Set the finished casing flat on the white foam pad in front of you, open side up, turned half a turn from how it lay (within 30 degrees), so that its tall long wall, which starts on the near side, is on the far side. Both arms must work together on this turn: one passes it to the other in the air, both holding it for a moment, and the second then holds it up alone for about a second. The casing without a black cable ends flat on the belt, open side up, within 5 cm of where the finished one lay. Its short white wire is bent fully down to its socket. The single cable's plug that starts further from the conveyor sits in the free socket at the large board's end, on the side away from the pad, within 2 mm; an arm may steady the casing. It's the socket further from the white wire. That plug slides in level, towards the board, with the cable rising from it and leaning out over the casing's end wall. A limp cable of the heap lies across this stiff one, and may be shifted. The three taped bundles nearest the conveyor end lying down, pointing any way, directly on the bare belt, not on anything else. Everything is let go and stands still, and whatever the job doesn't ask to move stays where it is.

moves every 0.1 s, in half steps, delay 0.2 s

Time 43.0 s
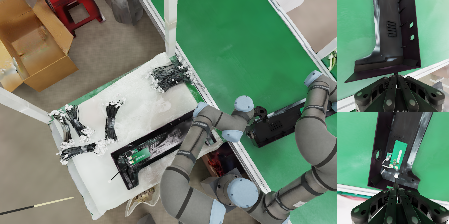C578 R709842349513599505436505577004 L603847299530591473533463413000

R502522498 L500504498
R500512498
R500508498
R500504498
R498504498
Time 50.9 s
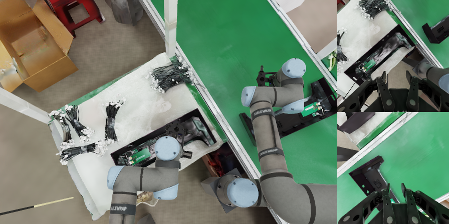C578 R612810344507600501517498598042 L503788267510599505599491486068

R253486490502578506514 L310426376499454514512
R254486488502576506511 L314424371499462512510
R254490484502574506512 L318422367497470508507
R256492482502572506509 L321420363494478506505
R256494478502568506510 L327418358494484502500
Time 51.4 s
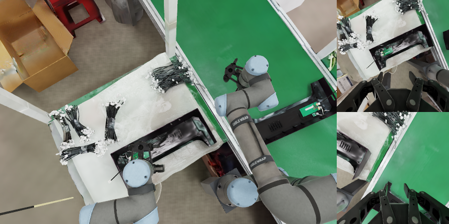C578 R575808343504600499555498584055 L474776249501600507599498511085

R255500474502566504507 L331416356494490502500
R257504468500562504507 L333414354494494500500
R257508464500560504505 L335414352492498499500
R258512456500556504505 L347420361492500499500
R258516452502554502500 L358426370494500498500
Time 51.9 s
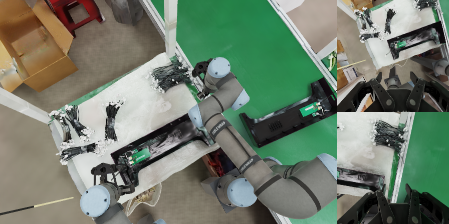C578 R538807340501600499580499560065 L447763228499600503598500518087

R259520446502550502500 L390440396
R259524440502546500500 L416454418
R261528436500544500500 L446470446
R260530434500542500500 L468482468
R262532431500542500500 L483490483
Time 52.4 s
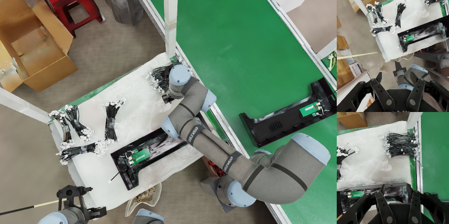C578 R502810332500600500593500536067 L429754212500600501598500518087

R262534431500542500500 L491496491
R262534429500542500500 L496498496
R262534429500542500500
R262534429500542500500
R262534429500542500500
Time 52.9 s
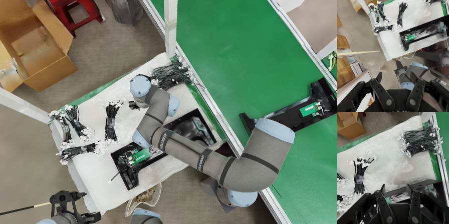C578 R467814322501600500599500515067 L427753210500600501598500518087

R277532434500538500500
R291530437500536500500
R334526450500528500500
R371520461500522500500
R418514474500514500500
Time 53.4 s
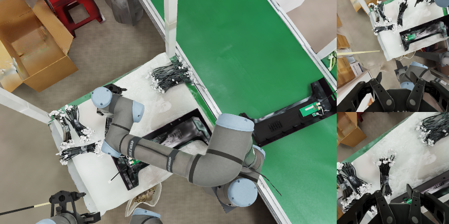C578 R433819313500600500600500495067 L427753210500600501598500518087

R451510484500508500500
R475506490
R488504495
R494504496
hold
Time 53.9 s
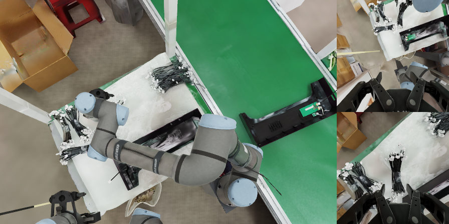C578 R423820310500600500599500489067 L427753210500600501598500518087

hold
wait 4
R504512506
R507524510
R514560521
R520590531
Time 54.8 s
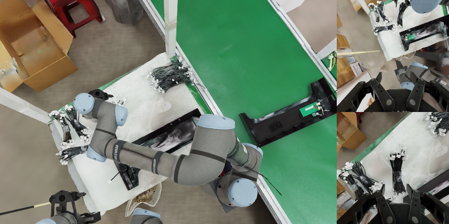C578 R423821310500600500599500489067 L427753210500600501598500518087

R520614533
R520628531
R516624523
R511616515
R507592510
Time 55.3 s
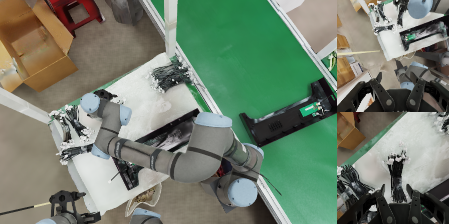C578 R425836314500600500599500489067 L427753210500600501598500518087

R504572506
R502546504
R502528502
R502516502
R502508502
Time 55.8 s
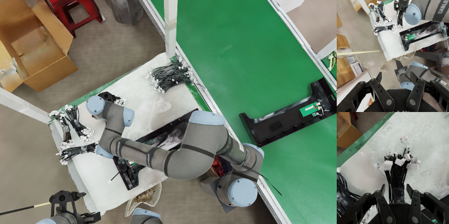C578 R426847315500600500599500489067 L427753210500600501598500518087

R502502502500502500460
R502496502500502500460
R502496500500502500460
R500496500
R500496500500500500460
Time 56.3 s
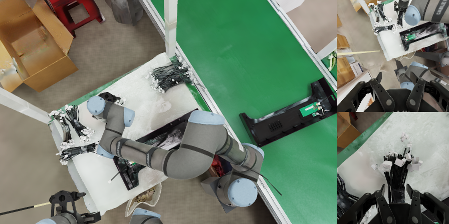C578 R426848315500600500599500489061 L427753210500600501598500518087

R500496500500500500460
R500496500500500500460
R500496500500500500460
R500496500500500500460
hold
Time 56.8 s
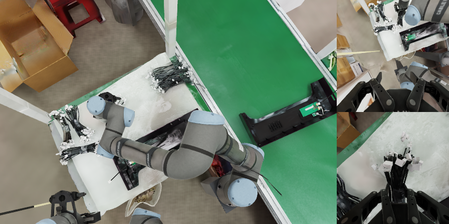C578 R426848315500600500599500489045 L427753210500600501598500518087

hold
hold
hold
hold
hold
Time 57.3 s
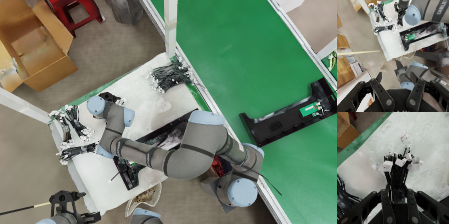C578 R426847315500600500599500489045 L427753210500600501598500518087

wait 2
R503490508
R505480514
R508450525
R510424533
R517394535
R520370533500498500490
R555376536500490500490
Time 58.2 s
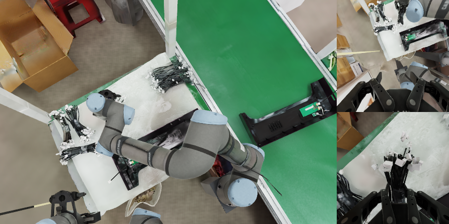C578 R427841318500600500599500489045 L427753210500600501598500518087

R587390542500482500490
R636420552500470500490
R677448561500460500490
R706470569500454498490
R722482572500450498490
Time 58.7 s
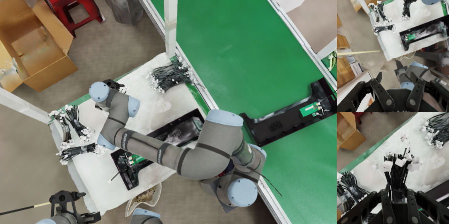C578 R439824324500600500600500497045 L427753210500600501598500518087

R730488575500448498490
R734492575500448500490
R734494579500452500490
R735496581500454500490
R733498583500458500490
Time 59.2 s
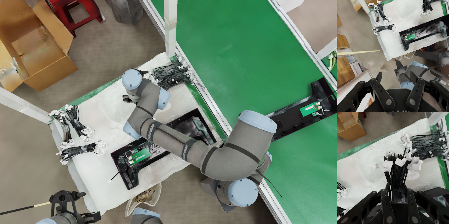C578 R472821336500600500597500524045 L427753210500600501598500518087

R733500585500462500490
R729502589500468500490
R730504593500472500490
R726506598500476498490
R726508600500480498490
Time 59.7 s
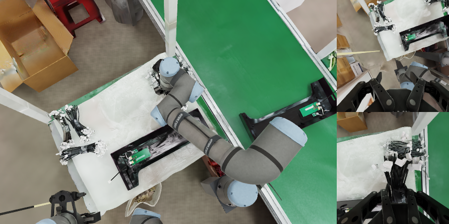C578 R506821349500600500590500543045 L427753210500600501598500518087

R724512604500486498490
R723514608500490500490
R721516612
R719518616
R719518616
